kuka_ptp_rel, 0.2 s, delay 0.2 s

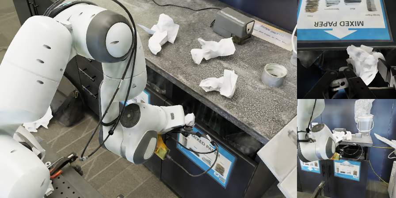R joints 12 48 -16 -137 -5 232 14, 594 -34 -102, 73 -5 -69, 6 100 0, 46. Camera -28 -452 752, 51 50 -70, 70 -72 0

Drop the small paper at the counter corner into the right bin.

PTP_REL {A1 -0.42, A2 1.98, A3 0.01, A4 4.22, A5 0.14, A6 -0.56, A7 0.29}
GRIP(5.6)
